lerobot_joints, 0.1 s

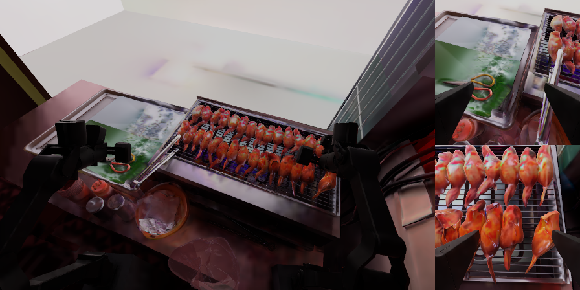R joints -9 84 83 -57 3 9, 359 -399 334, 52 -14 -84, -31 -95 -3, 86. L joints -1 70 73 -44 0 1, 351 333 385, 77 -1 -64, -2 -100 -1, 86. Camera -46 -51 914, 63 3 -78, 6 -100 0
{"right_j1.pos": -8.5, "right_j2.pos": 83.6, "right_j3.pos": 82.9, "right_j4.pos": -56.6, "right_j5.pos": 3.4, "right_j6.pos": 9.1, "right_grip.pos": 100, "left_j1.pos": -0.6, "left_j2.pos": 69.6, "left_j3.pos": 73.2, "left_j4.pos": -43.7, "left_j5.pos": -0.1, "left_j6.pos": 0.8, "left_grip.pos": 100}

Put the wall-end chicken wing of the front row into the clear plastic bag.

{"right_j1.pos": -16.2, "right_j2.pos": 95.0, "right_j3.pos": 90.5, "right_j4.pos": -66.6, "right_j5.pos": 6.1, "right_j6.pos": 18.4, "right_grip.pos": 100, "left_j1.pos": -0.6, "left_j2.pos": 69.6, "left_j3.pos": 73.2, "left_j4.pos": -43.7, "left_j5.pos": -0.1, "left_j6.pos": 0.8, "left_grip.pos": 100}
